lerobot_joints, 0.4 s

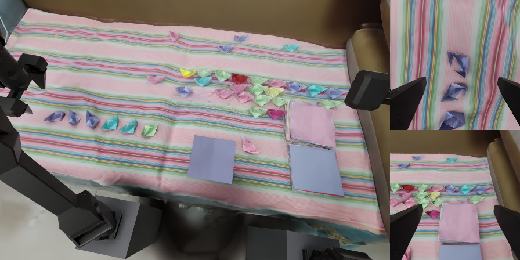R joints 0 69 73 -44 -1 0, 349 -277 289, 77 2 -64, 1 -100 -2, 86. L joints 40 117 103 -70 -10 -55, 296 572 116, -3 19 -98, 99 10 -1, 86. Camera 52 45 600, 42 7 -91, 17 -99 0
{"right_j1.pos": -0.3, "right_j2.pos": 69.2, "right_j3.pos": 73.4, "right_j4.pos": -44.0, "right_j5.pos": -1.1, "right_j6.pos": 0.5, "right_grip.pos": 100, "left_j1.pos": 40.5, "left_j2.pos": 116.6, "left_j3.pos": 102.6, "left_j4.pos": -69.9, "left_j5.pos": -9.5, "left_j6.pos": -54.7, "left_grip.pos": 100}

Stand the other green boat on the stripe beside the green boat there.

{"right_j1.pos": 0.4, "right_j2.pos": 70.5, "right_j3.pos": 74.3, "right_j4.pos": -44.5, "right_j5.pos": -0.7, "right_j6.pos": 2.1, "right_grip.pos": 100, "left_j1.pos": 40.5, "left_j2.pos": 116.6, "left_j3.pos": 103.2, "left_j4.pos": -70.5, "left_j5.pos": -9.5, "left_j6.pos": -54.7, "left_grip.pos": 99}
